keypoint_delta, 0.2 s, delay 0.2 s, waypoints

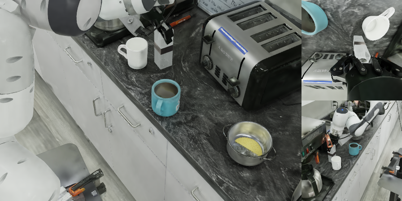R 44 770 968, 30 94 16, -48 0 87, 47. Camera 888, 0 74 67, 100 0 0

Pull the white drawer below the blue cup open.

R493482496516500471485501530
